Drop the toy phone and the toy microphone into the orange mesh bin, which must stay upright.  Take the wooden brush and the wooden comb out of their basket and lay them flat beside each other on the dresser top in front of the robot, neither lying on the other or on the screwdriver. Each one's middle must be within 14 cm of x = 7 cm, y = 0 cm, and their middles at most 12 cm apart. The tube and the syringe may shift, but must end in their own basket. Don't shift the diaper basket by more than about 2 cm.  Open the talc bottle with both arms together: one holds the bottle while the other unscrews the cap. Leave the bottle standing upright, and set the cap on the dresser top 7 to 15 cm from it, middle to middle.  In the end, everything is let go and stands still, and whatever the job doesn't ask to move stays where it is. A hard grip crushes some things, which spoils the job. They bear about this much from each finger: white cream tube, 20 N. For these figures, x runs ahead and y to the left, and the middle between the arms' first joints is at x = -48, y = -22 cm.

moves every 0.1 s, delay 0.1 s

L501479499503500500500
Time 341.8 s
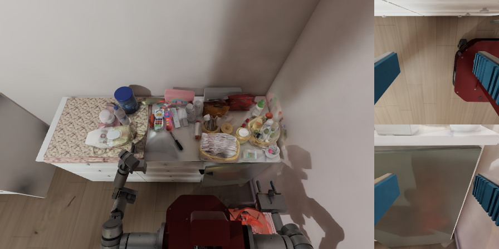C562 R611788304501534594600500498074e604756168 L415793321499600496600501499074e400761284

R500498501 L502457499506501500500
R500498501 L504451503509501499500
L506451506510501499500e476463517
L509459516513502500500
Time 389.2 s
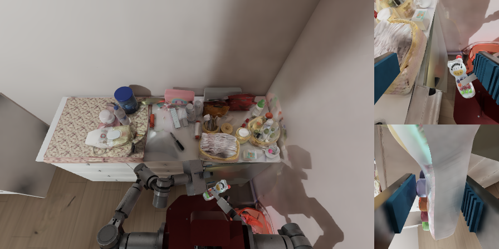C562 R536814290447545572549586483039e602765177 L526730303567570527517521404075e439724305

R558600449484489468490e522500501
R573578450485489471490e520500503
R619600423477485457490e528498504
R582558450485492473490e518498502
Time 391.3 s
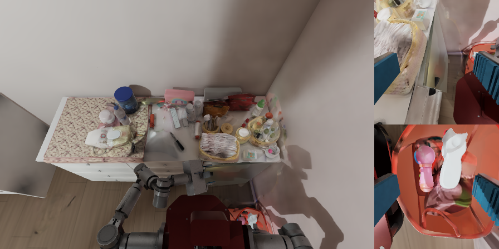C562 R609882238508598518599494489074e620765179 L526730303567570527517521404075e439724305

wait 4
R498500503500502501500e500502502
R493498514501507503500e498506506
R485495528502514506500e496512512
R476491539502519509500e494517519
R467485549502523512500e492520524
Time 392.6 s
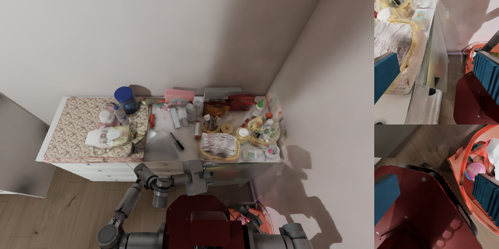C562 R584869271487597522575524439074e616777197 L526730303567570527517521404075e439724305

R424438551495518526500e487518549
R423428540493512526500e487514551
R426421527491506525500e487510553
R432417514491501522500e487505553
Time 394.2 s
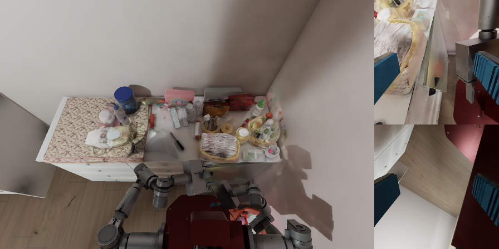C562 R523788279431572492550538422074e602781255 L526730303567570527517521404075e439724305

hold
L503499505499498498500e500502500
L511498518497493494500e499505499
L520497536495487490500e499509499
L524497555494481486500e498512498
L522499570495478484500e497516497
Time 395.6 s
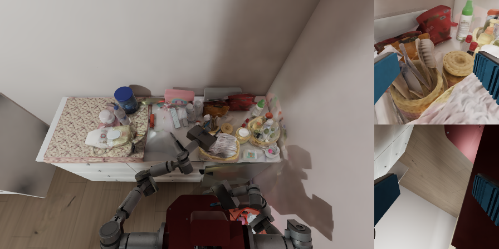C562 R523788279431572492550538422074e602781255 L534740376559537572578498437074e436741301

L498504506e499502499
hold
hold
hold
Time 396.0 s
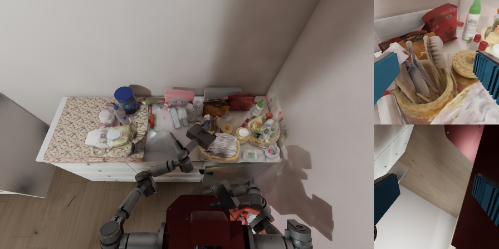C562 R523788279431572492550538422074e602781255 L533742379557536573579500439074e436742300

hold
L502504504500499499465
L505507508499499498465
L506508509498499497488
L507507509498499497500e514508493
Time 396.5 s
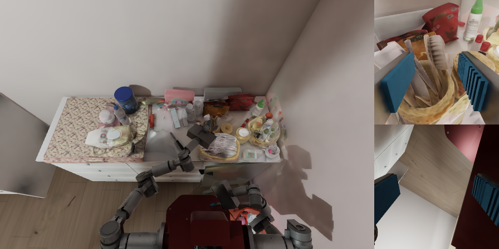C562 R523788279431572492550538422074e602781255 L534744381557536574579498439043e437743299

L505505505e512508493
L505505505499499498500
L506506508499499498500
L507507509498499498500
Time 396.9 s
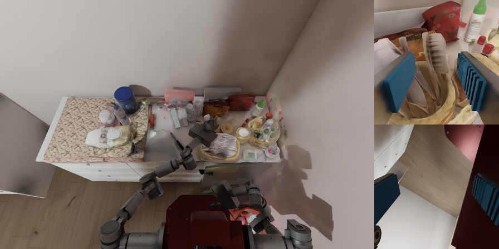C562 R523788279431572492550538422074e602781255 L537747384557536574580494441041e442745297

L507507509498499497500
L507506509
L507506509
L507505509
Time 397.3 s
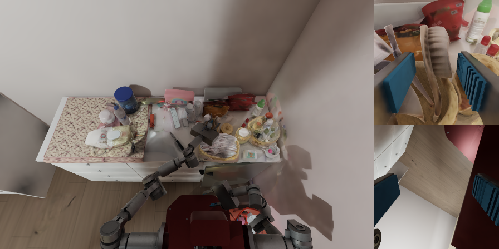C562 R523788279431572492550538422074e602781255 L540751388557536574581491442041e446744297

L508504510
L508503510
L506504508
L503502503500499499460
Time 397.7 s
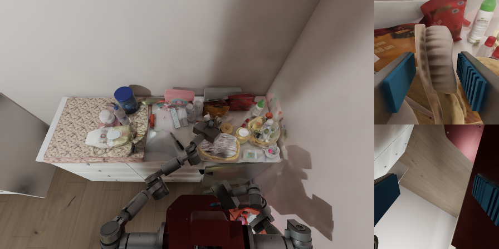C562 R523788279431572492550538422074e602781255 L543753392557536574581491442041e449741297

L501499500500500499460
L500499500500500500483e496496504
L500500500500500500493e497496503
L500500500500500500493
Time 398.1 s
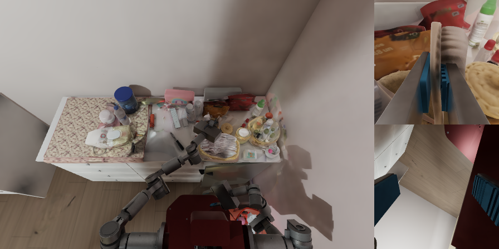C562 R523788279431572492550538422074e602781255 L544752393558535574581489442007e450739297

L500500500500500500493
L499481499
L497463498
L496456497
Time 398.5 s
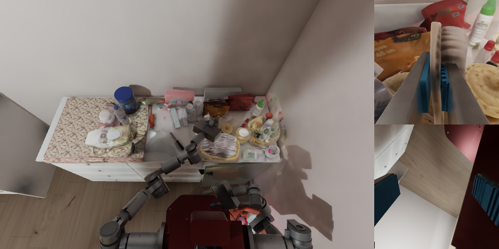C562 R523788279431572492550538422074e602781255 L543748392557536574581490442007e449737298

L496456497
L491461495496497495493
L487463493494494489493
L485473493493493487493
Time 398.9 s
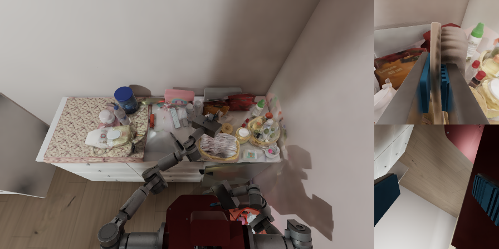C562 R523788279431572492550538422074e602781255 L540729390557535574582483445007e447730301

L484482492492493487493e489502503
L484485492492493487493e487501504
L484485493492493487493
L485485492492493486493
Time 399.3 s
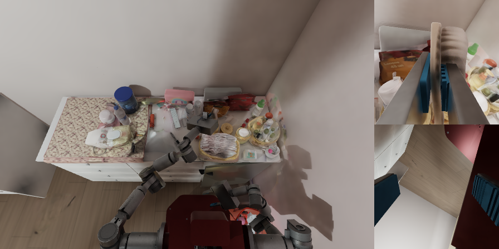C562 R523788279431572492550538422074e602781255 L533720387556533576581460458007e444731302

L484485492492493486493
L484485492492493487493e489497504
L485485492491493487493e487493505
L484485493492493487493
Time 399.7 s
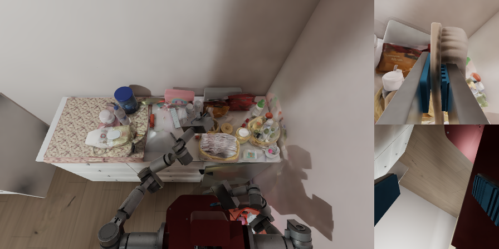C562 R523788279431572492550538422074e602781255 L526714384554532578575439473007e442732302

L484485492492493486493
L491491495495496492493e494496502
L499498499e493495503
hold
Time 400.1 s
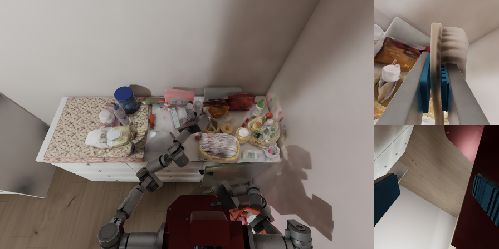C562 R523788279431572492550538422074e602781255 L521709381553531579566426485007e440732303

hold
hold
L496504501499499499493e496502500
L483515506496496497493e489508500
L467528511492492494493e480515499
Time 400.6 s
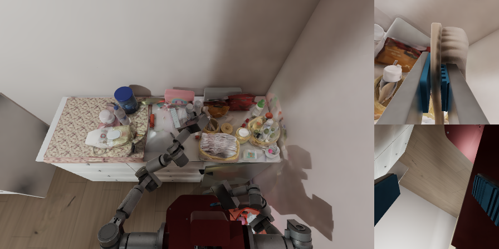C562 R523788279431572492550538422074e602781255 L519710382552531579565425487007e437732303

L453542513488488492493e472521497
L441552513486485490493e464525494
L431559509484482489493e458528490
L424565504484480489493e454528486
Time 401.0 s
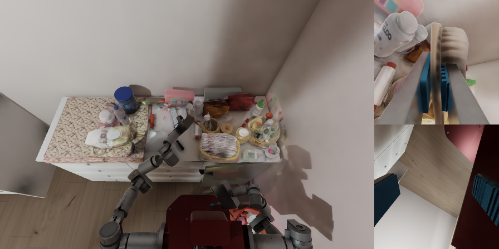C562 R523788279431572492550538422074e602781255 L498729387541541582554417514007e425741301

L424564497485480489493e452526482
L424562490485480490493e453522478
L428557484486480491493e456518476
L434550480489481492493e459514476
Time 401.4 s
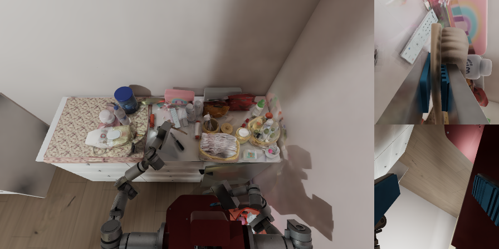C562 R523788279431572492550538422074e602781255 L465756385523554581530417547007e405752294

L442542479491483494493e464510477
L453533480492486496493e471505480
L466522484495490497493e478502485
L481513490497494498493e487501491
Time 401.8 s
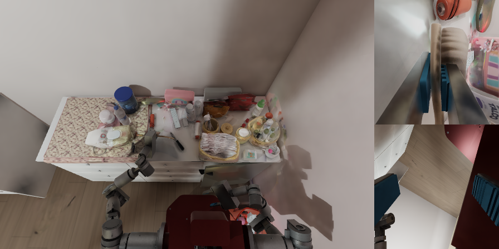C562 R523788279431572492550538422074e602781255 L442772377510563577510422562007e391755285

L493505496e496500497
hold
hold
hold
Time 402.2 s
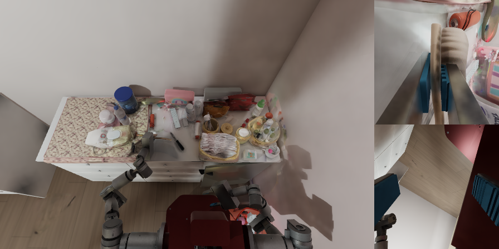C562 R523788279431572492550538422074e602781255 L439774375508564576507423564007e388756283

hold
L500506500
L500512500
L500509500
L500509500
L500512501
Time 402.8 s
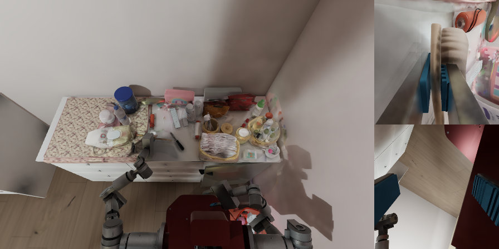C562 R523788279431572492550538422074e602781255 L439778375508564576506423564007e388757282

L500509500
L500501501500500500515
L500497503501501500515
L501496503501501500506
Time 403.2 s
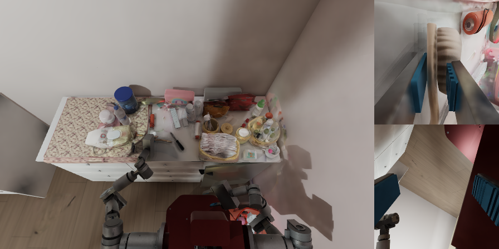C562 R523788279431572492550538422074e602781255 L439780375508564576506423564018e388758281

L500497503
L499491494
L499486485
L501484486500506504511
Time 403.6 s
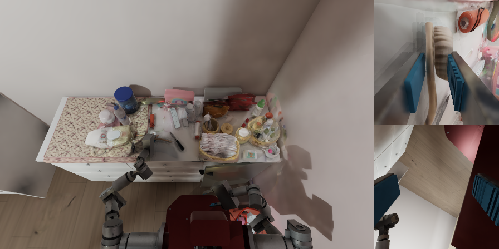C562 R523788279431572492550538422074e602781255 L438777374508564576507423564021e387757281

L503483490500511508511
L504484494499513509500
L504486496499513510500e487476508
L504486496500513509500
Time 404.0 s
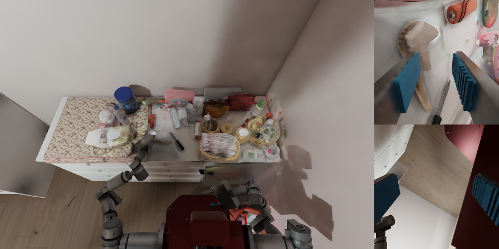C562 R523788279431572492550538422074e602781255 L439771370513566574526426562032e382751283

L503485496500513509500
L503485496500513509500
L504486497500513509500
L502492498500507505500
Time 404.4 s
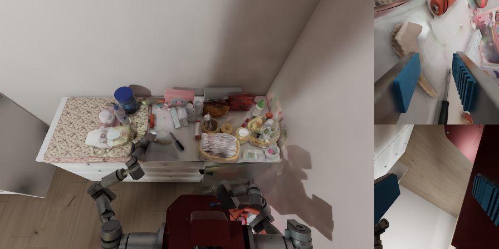C562 R523788279431572492550538422074e602781255 L441764368519568571548431553032e378742285

L501497500
hold
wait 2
L502500500501501501500e502501501
L509500503502504503500e506503504
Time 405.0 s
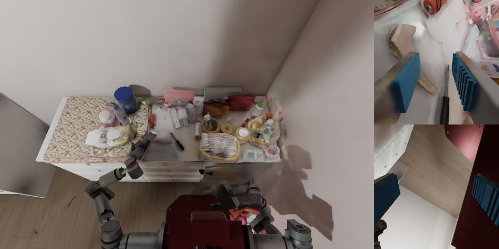C562 R523788279431572492550538422074e602781255 L442762368519568571552432551032e378739287

L518499508503508505500e513505508
L527498510505511507500e519507511
L536497511507514509500e524508513
L543495512509517512500e529509514
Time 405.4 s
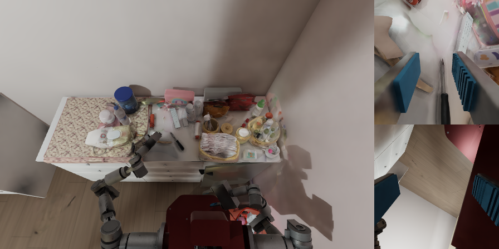C562 R523788279431572492550538422074e602781255 L451762371523566572565435539032e384742290

L549493512510518513500e534508515
L555491510511519514500e538507515
L559487508513520515500e540506514
L561484506514520516500e542504512
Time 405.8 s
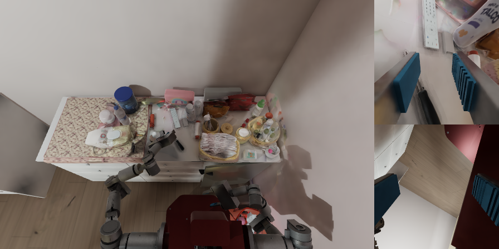C562 R523788279431572492550538422074e602781255 L473759376531559575585447507032e399745295

L560483503514520517500e542502510
L560481499515519516500e541500508
L558479495515517515500e538498506
L553479493514516514500e536497504
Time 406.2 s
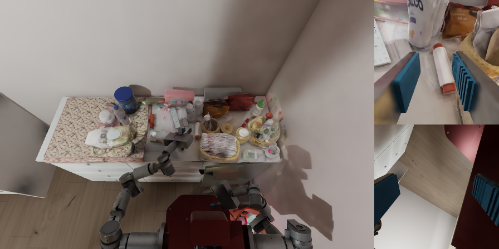C562 R523788279431572492550538422074e602781255 L498752377539551577592473471032e416746299

L545480493513513512500e530497502
L537483493511510509500e525497501
L527487495508508507500e518497500
L515492497505505504500e511498500
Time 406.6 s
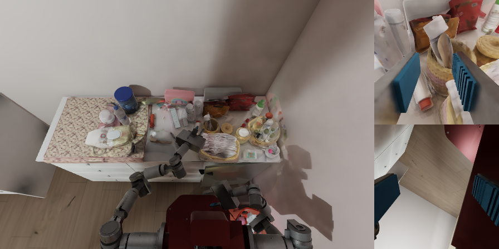C562 R523788279431572492550538422074e602781255 L516744374546544578587496451032e428745300

L505497498e504499500
hold
hold
hold
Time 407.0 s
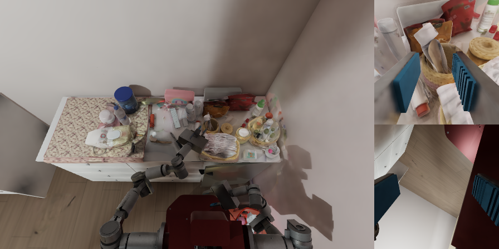C562 R523788279431572492550538422074e602781255 L519743373547542578586500449032e430745300

hold
L502503504
L505507509500501500500
L505509510e510510493
L504508508500501500500e512513492
L505508508499502500500
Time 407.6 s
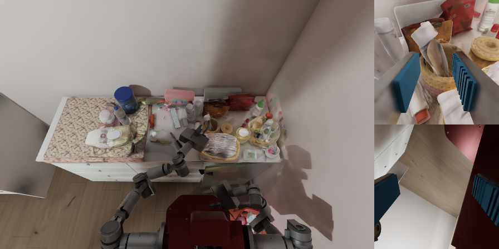C562 R523788279431572492550538422074e602781255 L521745376548542577585500447032e432746299

L505508509
L505509509500501500500e507505496
L504506507e507505496
L505506508
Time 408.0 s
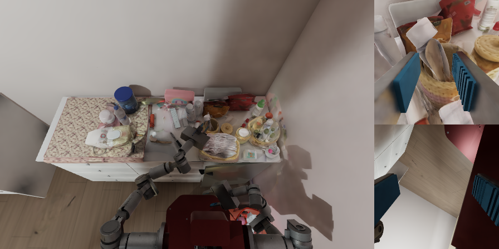C562 R523788279431572492550538422074e602781255 L523748380549542576584500446032e435748298

L506506510500501500500
L505505508
L506504508
L507505509
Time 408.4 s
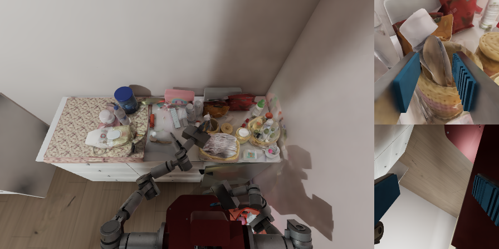C562 R523788279431572492550538422074e602781255 L525752384550542576583500445032e437748297

L504504507
L502501503500500500468
L501500500500500500468
L500500500500500500480
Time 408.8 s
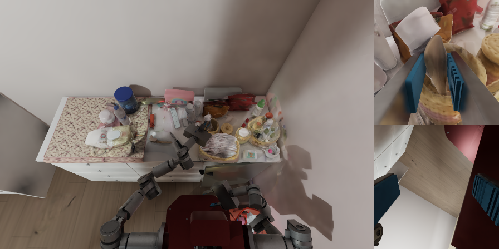C562 R523788279431572492550538422074e602781255 L527753386550542575583500445020e438747297

L499500500500500500481
L500500500500500500481
hold
L499482500
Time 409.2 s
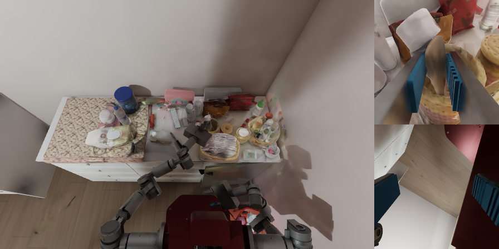C562 R523788279431572492550538422074e602781255 L527753386550542575583500445019e439746298

L499464499
L500456499
L500457499
L495458497498498496490
